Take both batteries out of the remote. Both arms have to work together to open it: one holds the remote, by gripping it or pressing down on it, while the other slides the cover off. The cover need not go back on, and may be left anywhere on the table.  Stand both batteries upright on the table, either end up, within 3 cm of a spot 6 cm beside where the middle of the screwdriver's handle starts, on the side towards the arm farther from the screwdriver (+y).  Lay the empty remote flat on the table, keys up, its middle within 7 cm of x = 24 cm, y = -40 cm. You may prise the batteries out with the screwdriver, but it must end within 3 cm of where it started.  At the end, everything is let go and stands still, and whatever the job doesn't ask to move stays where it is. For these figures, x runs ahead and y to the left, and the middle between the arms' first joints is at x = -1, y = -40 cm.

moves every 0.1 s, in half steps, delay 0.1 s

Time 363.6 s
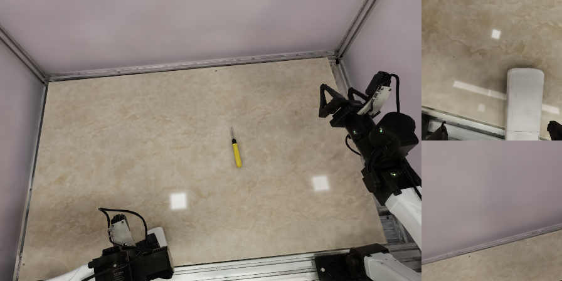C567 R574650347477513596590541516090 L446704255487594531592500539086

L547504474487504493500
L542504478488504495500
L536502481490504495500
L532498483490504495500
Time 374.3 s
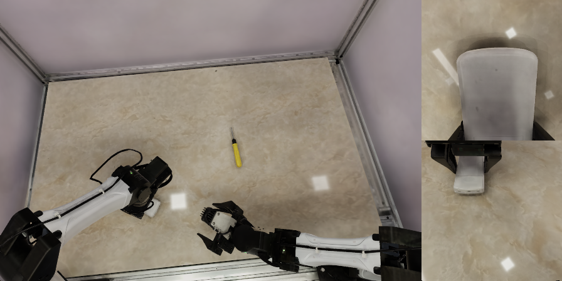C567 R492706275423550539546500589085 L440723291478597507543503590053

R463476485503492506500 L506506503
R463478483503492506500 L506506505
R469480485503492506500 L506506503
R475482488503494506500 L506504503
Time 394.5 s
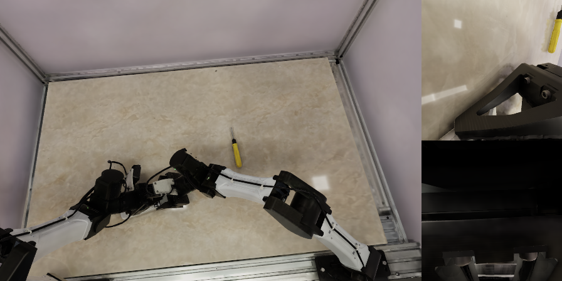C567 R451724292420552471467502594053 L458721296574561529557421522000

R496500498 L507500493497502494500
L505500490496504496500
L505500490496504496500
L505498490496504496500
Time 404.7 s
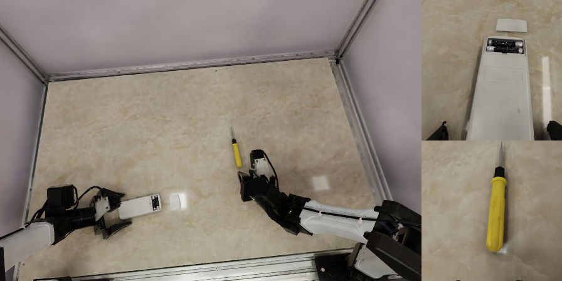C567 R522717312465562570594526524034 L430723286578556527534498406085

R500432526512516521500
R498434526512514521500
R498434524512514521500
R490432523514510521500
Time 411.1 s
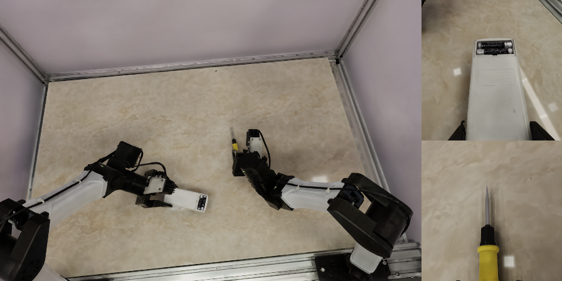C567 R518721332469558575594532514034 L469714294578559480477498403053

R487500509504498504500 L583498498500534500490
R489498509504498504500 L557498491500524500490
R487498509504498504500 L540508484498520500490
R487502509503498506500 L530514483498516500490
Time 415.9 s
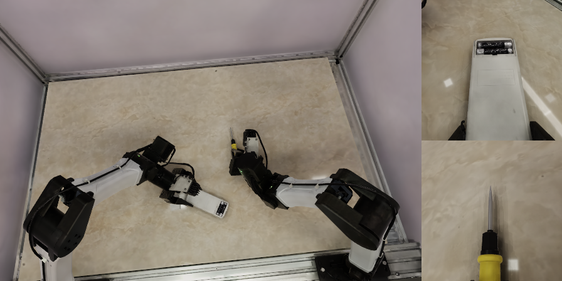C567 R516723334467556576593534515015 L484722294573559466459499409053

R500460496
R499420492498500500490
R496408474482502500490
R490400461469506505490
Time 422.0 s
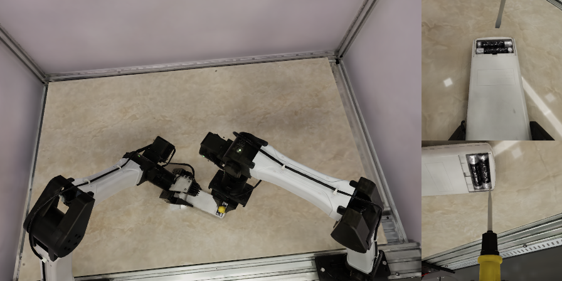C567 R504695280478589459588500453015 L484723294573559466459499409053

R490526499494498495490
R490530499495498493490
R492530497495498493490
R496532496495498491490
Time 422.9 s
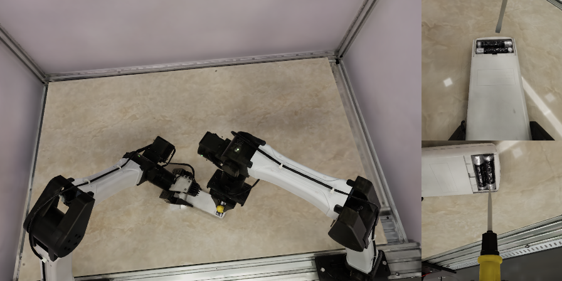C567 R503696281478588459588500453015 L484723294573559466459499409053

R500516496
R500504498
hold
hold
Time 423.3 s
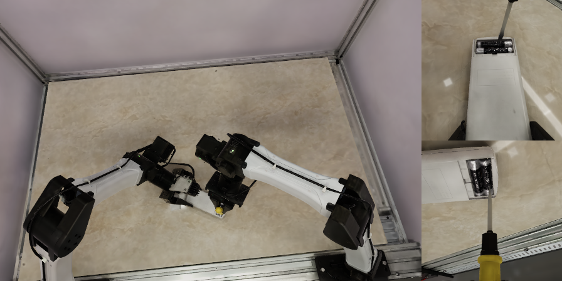C567 R502699280480588457589497454015 L484723294573559466459499409053

hold
R502504500500500498490
R504508500
R504512500498500496490
R504514500
R504514500
R504512500
R506514503499500494490
R506520505501500492490
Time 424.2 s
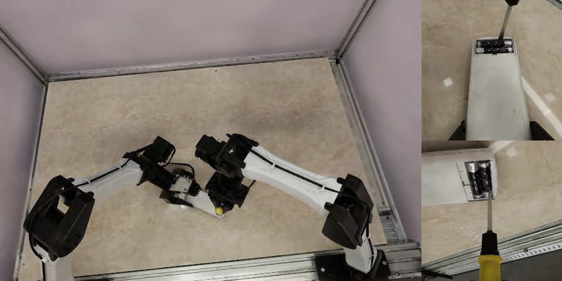C567 R502700280481588457589496454015 L484723294573559466459499409053

R508524505501500490490
R507526509503500488490
R507530509503500486490
R509532511505500484490
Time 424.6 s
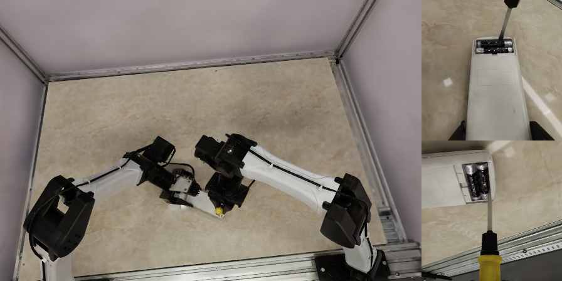C567 R502700280482588456589495454015 L484723294573559466459499409053

R509532509505500486490
R509530509505500488490
R509530509505500488490
R509530509505500488490
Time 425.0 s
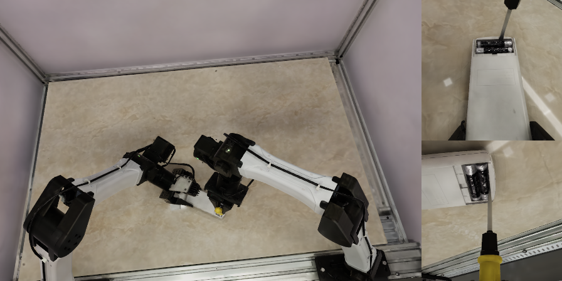C567 R502701280483588455589493454015 L484723294573559466459499409053

R509530509505500488490
R509530509505500488490
R509528509505500488490
R509528509505500490490
R509528509505500490490
R509526509505500490490
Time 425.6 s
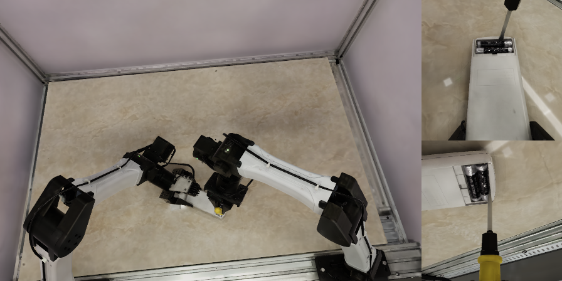C567 R502701280484588455589493454015 L484723294573559466459499409053

R509526509505500490490
R509526509505500490490
R509526509505500490490
R509526509505500490490
R509526509505500490490
R509526509505500490490
R509524509505500490490
R509524509505500490490
R520526504512502505490
R528526501516502518490
R539526496521504528490
R536524499523504534490
R534526499519504532490
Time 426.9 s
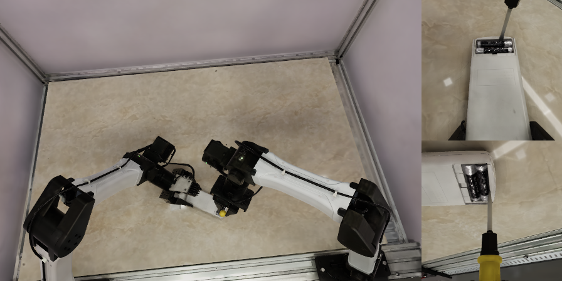C567 R505701278473588462589507454015 L484723294573559466459499409053

R530526499515502530490
R528524501514502527490
R526524500514502527490
R526524498514502527490
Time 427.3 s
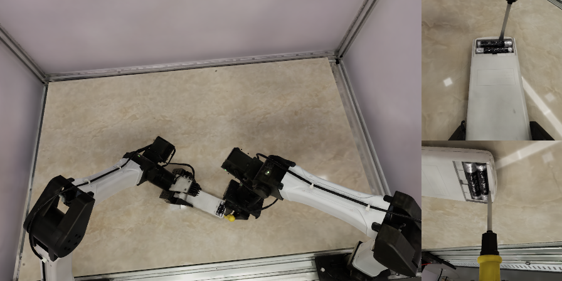C567 R508702277458585469585526455015 L484723294573559466459499409053

R528524499514502527490
R526524496514500527490
R524522496512500527490
R522522496512500527490
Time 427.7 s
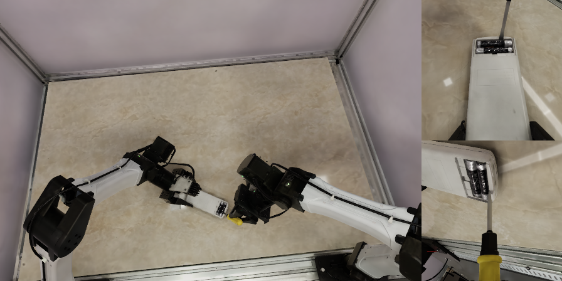C567 R511703275445579474580542457015 L484723294573559466459499409053

R520520496512500527490
R523522494513500533490
R523524492515500538490
R521514494511502529490
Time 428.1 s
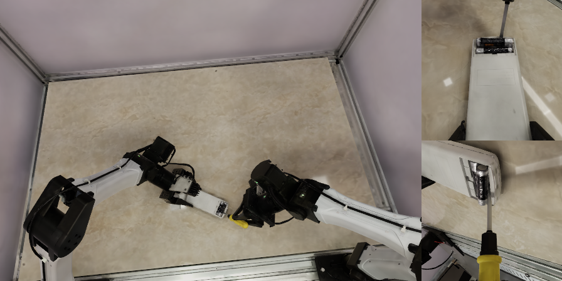C567 R513706275433571480572557461015 L484723294573559466459499409053

R519502494504502516490
R508508497501502510490
R506518497501502508490
R506516497501502508490
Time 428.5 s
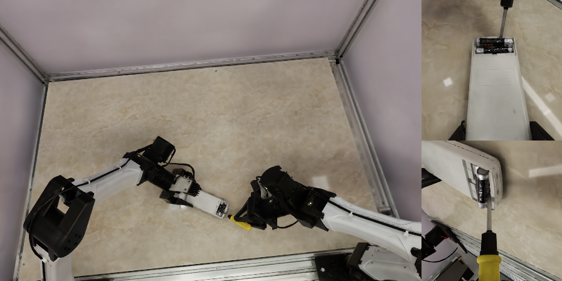C567 R514707274426566484567566465015 L484723294573559466459499409053

R506512497
R512516497501504512490
R516520496506504523490
R518522496508504527490
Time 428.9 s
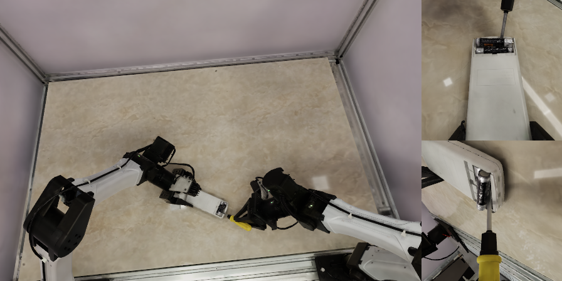C567 R514708274423562485563570466015 L484723294573559466459499409053

R514518497508504523490
R512514499506504519490
R512514499504504518490
R514512499504502516490
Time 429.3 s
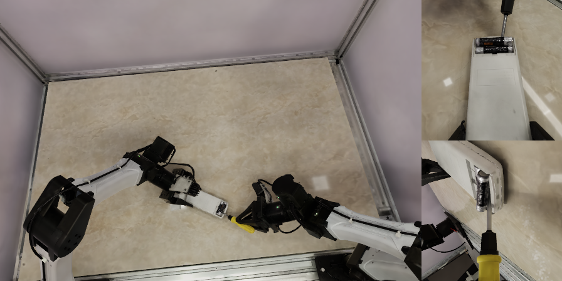C567 R515711273416553488554579471015 L484723294573559466459499409053

R514510499502502516490
R516508499501502514490
R518508500501502514490
R518508498501502514490
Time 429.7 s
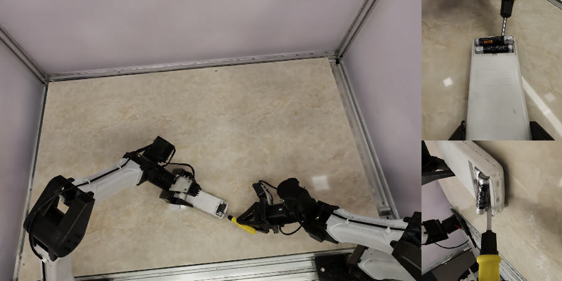C567 R516712273412547490548584474015 L484723294573559466459499409053

R518506498501500514490
R516504498499502510490
R514502497495502506490
R514502497
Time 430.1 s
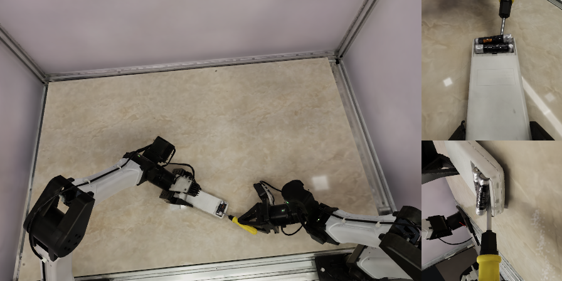C567 R517713273410542490543587476015 L484723294573559466459499409053

R512502497
R512502497
R510502497
R509502495
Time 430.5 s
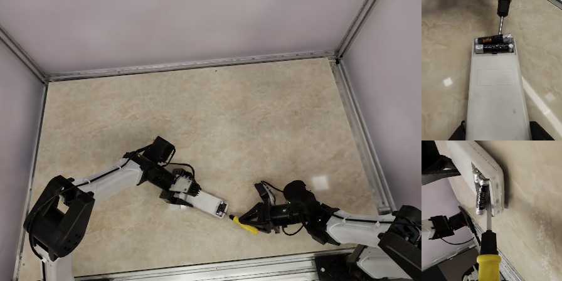C567 R517713274409540491541588475015 L484723294573559466459499409053

R507502495
R505504494
R505504494
R505504494
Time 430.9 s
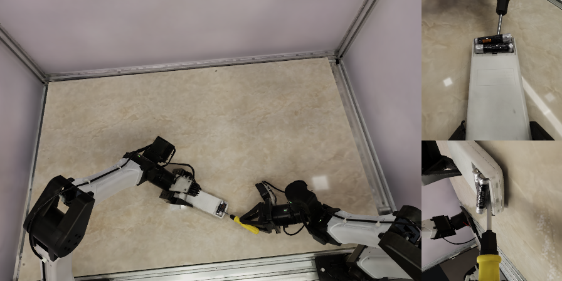C567 R518712274409540491541588474015 L484723294573559466459499409053

R503504494
R502504496
R502504496
R502506496
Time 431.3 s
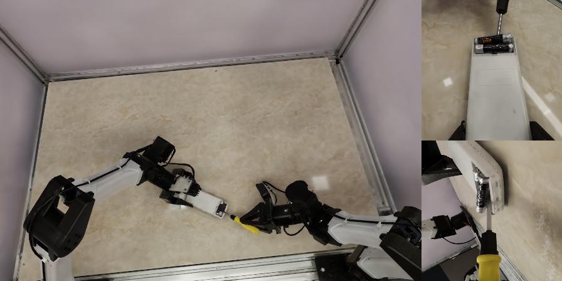C567 R518712274409540491541588474015 L484723294573559466459499409053

R502504496
R500506498
R500504498
hold
R513496487502498502490
R524492480504500502490
R528490475504500504490
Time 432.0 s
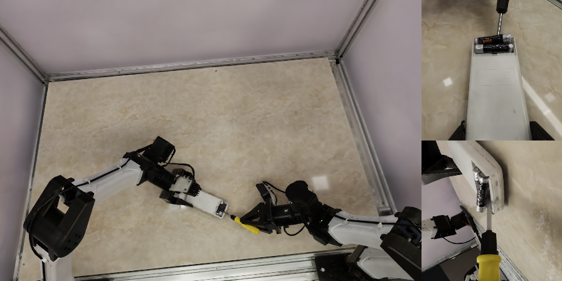C567 R519712273409540491541588474015 L484723294573559466458499409053

R528488479506500505490 L496500504
R522492484506500505490 L491500509
R517492488506502505490 L491500509
R515494489506502505490 L493500507
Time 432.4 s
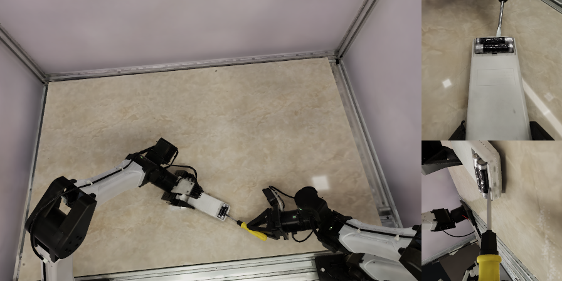C567 R523711269408538491540588475015 L485723293572559465457499410053

R513492491507502507490 L493500507
R504476500513502511490 L495500506
R499464506519502516490
R495464510519502516490
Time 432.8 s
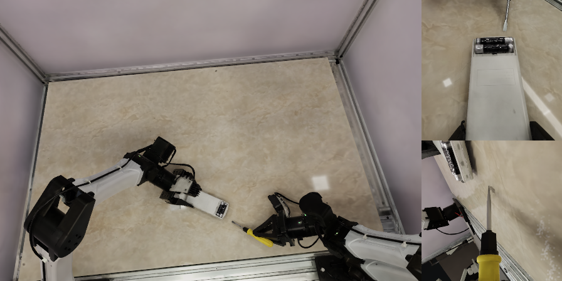C567 R527714265410541489543586472015 L484723294573559465458499409053

R489462515519502516490
R484462521517502516490
R482462520517502516490
R482462520519502516490
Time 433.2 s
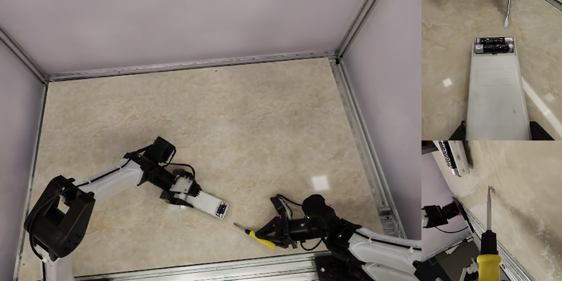C567 R529714264410541489543586472015 L484723294573559465458499409053

R482462522519502516490
R482464520519502516490
R482464520517502516490
R484466519517502514490
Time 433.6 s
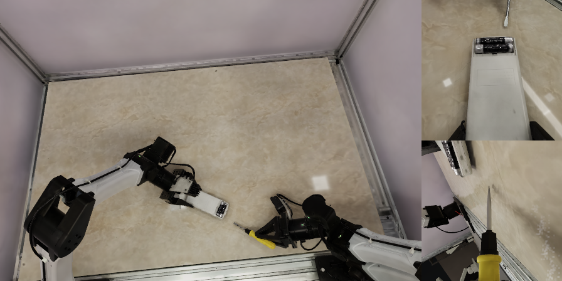C567 R528713264409541490542587472015 L484723294573559465458499409053

R486472517513500513490
R489476513511500511490
R491484509507500507490
R494492503
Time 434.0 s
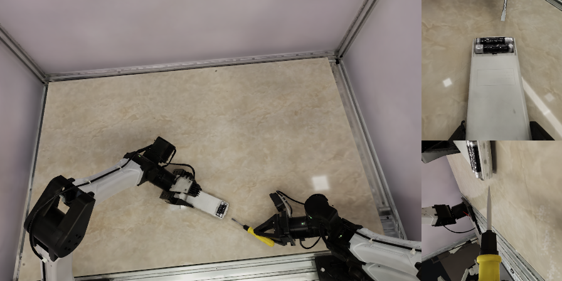C567 R527710266407536493537590477015 L484723294573559465458499409053

R496498502
hold
hold
hold
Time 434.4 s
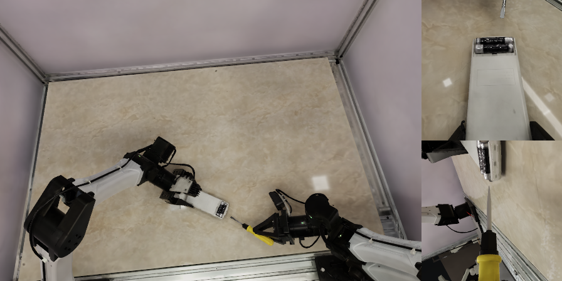C567 R526709267407535494535591478015 L484723294573559465458499409053

R502504498
R502504498
R502504498
R502504498
R502504498
R502504498
R505472507489498485490
R511440515481498470490
R512422527481498462490
R520438526480498456490
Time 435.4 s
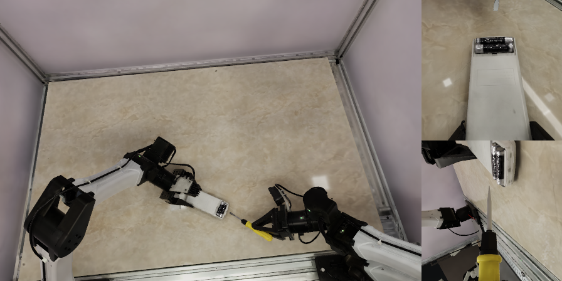C567 R525700271407537495538590479015 L484723294573559465458499409053

R524510526485504446490
R523548538497512447490
R519554528502510460490
R509534549519514470490
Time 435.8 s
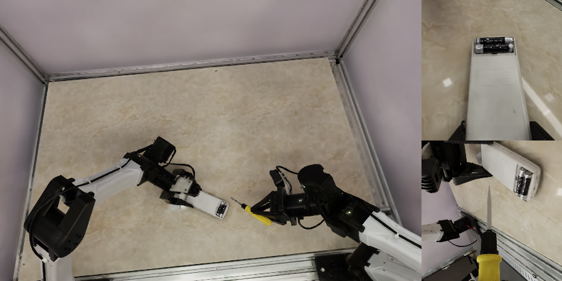C567 R524694279415553498552582477015 L484723294573559465458499409053

R498518566530514477490
R494510560528512483490
R491508572532514483490
R487504579538514481490
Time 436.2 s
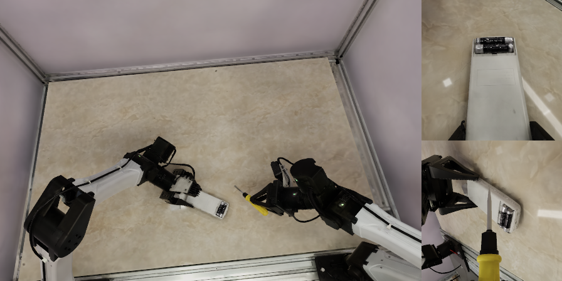C567 R525698287423563509561577481015 L484723294573559465458499409053

R486498569533512487490
R481494577539512488490
R480492583543514486490
R481490571537510489490
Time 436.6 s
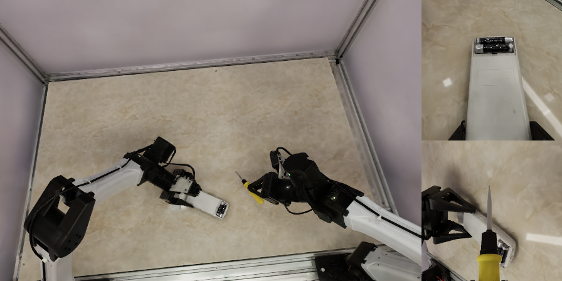C567 R524699296430568522567573489015 L484723294573559465458499409053

R478488580541512488490
R478486586543514486490
R479486572537512489490
R479494578541514488490
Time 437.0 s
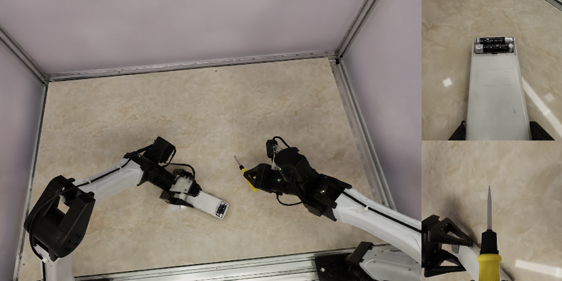C567 R521700307437568536573569497015 L484723294573559465458499409053

R480500585543516488490
R481498575539512490490
R481510577539512490490
R481516577541512492490
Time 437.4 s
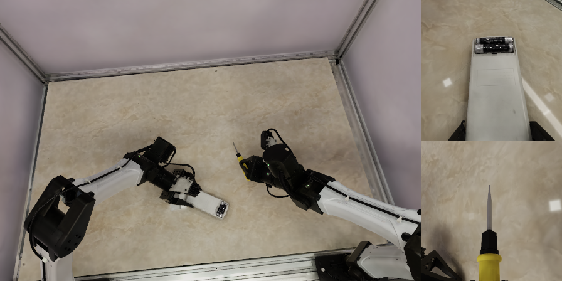C567 R520704316445567549578562503015 L484723294573559465458499409053

R479520578543514492490
R477532578543514492490
R477524576545514494490
R477514572543512496490
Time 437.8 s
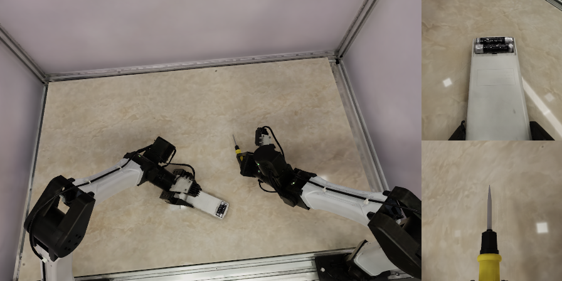C567 R518713325453564560584554507015 L484723294573559465458499409053

R481494556534510501490
R482486541528506505490
R485488527521504508490
R486492519515504507490
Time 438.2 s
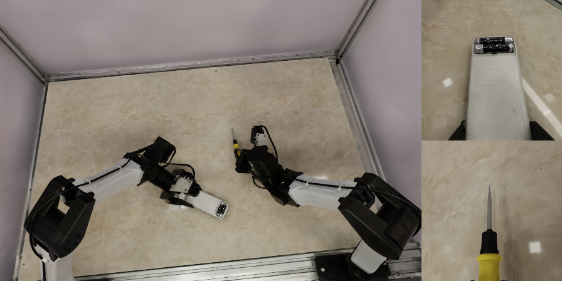C567 R517718332457558569586550511015 L484723294573559465458499409053

R491506511510504505490
R493508507508504505490
R493508505508502505490
R496506504508502505490
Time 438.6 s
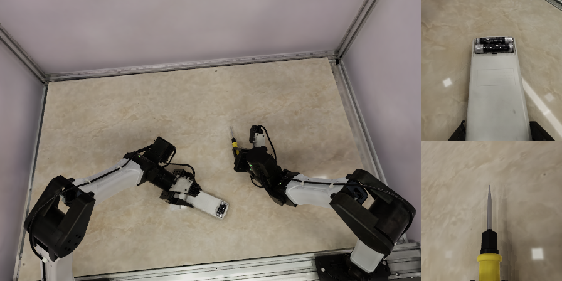C567 R516720334457556571585551512015 L484723294573559465458499409053

R496506502506502503490
R498508500506502503490
R500514500
R500520498
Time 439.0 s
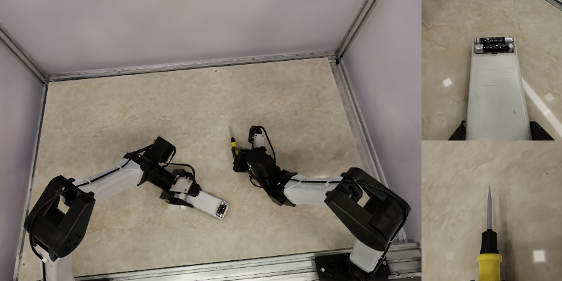C567 R516721334456555571585551513015 L484723294573559465458499409053

R502516496
R502508496
R502502496
R502502496
